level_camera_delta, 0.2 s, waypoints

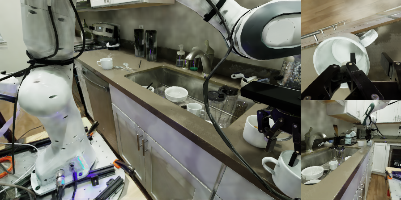R 309 284 235, 5 99 -14, -35 15 92, 45. Camera 349, 0 50 87, 100 0 0

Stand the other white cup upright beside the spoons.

R505505500502500500499
